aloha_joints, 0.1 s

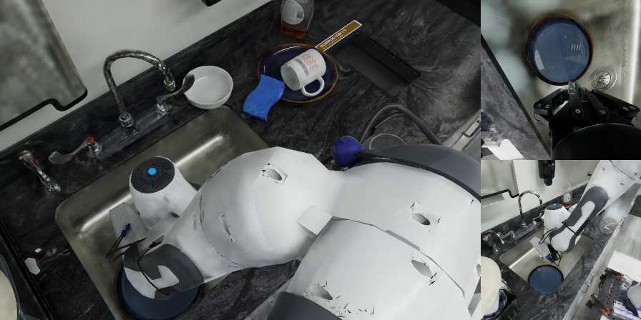R joints 17 17 -4 -138 3 156 114, 492 110 -17, 2 1 -100, 96 -28 1, 11. Camera 173 177 855, 40 -31 -86, -62 -79 0
[0.290, 0.291, -0.067, -2.405, 0.060, 2.718, 1.991, 0.12]

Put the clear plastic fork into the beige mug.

[0.442, 0.215, -0.256, -2.300, -0.383, 2.407, 2.219, 0.00]
